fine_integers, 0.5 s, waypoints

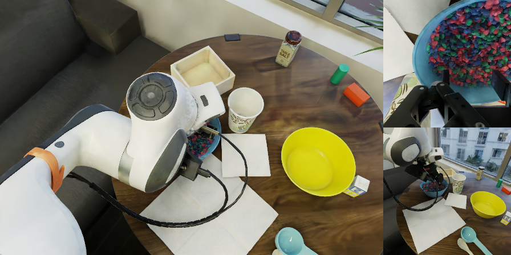R 617 157 81, 36 9 -93, -26 96 -1, 57. Camera 353 -57 742, 35 29 -89, 65 -76 1
61744,15669,8112,-3685,27351,532,5742

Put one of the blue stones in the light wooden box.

59649,15701,6417,-3509,25930,891,1455
